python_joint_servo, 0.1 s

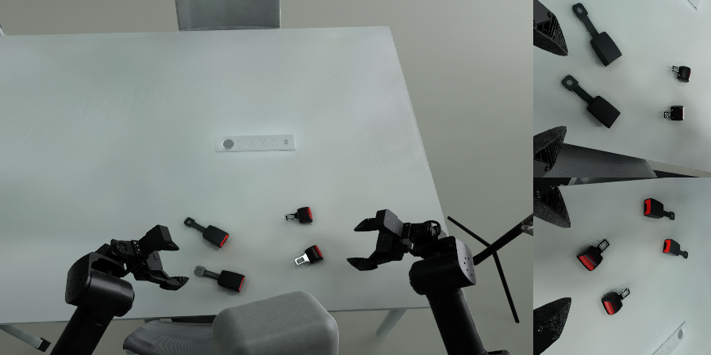R joints -3 -40 -1 -113 7 35 77, 432 -247 156, 26 61 -75, 94 -35 4, 87. L joints -1 46 -6 -127 -7 53 -73, 393 219 158, 20 -54 -82, -94 -35 1, 86. Camera 21 8 1271, 50 -2 -87, -4 -100 0
right.servo_j([-0.054, -0.701, -0.009, -1.973, 0.121, 0.612, 1.343])
right.gripper.move(0.087)
left.servo_j([-0.021, 0.810, -0.099, -2.210, -0.124, 0.929, -1.278])
left.gripper.move(0.086)

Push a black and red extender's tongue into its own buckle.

right.servo_j([-0.218, -0.718, 0.154, -1.797, 0.140, 0.479, 1.415])
right.gripper.move(0.080)
left.servo_j([-0.200, 0.837, -0.307, -2.088, -0.160, 0.839, -1.353])
left.gripper.move(0.078)
